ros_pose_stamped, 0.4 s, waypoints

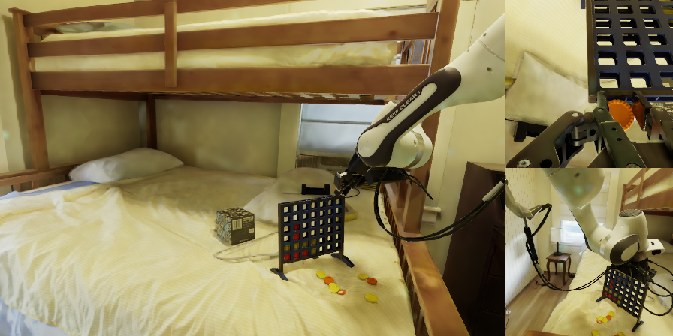R 606 -243 249, 51 -19 -84, 33 94 -1, 30. Camera 192 595 505, 70 -69 -21, -69 -72 4
pose: {position: {x: 0.6060, y: -0.2431, z: 0.2490}, orientation: {x: 0.160, y: 0.945, z: -0.054, w: 0.279}}
gripper: {position: 0.0298}

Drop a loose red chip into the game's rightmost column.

pose: {position: {x: 0.6105, y: -0.2489, z: 0.2457}, orientation: {x: 0.155, y: 0.942, z: -0.060, w: 0.290}}
gripper: {position: 0.0003}
